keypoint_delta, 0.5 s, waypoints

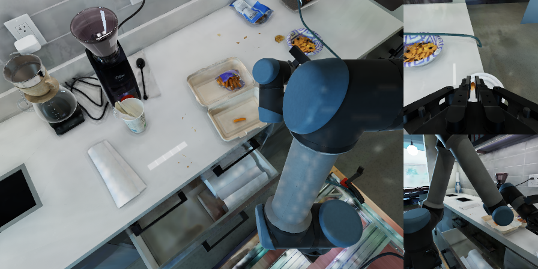R 392 768 626, 71 58 41, 49 0 -87, 7. Camera 841, 0 90 44, 100 0 0

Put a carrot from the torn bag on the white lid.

R508520504507494496500493508
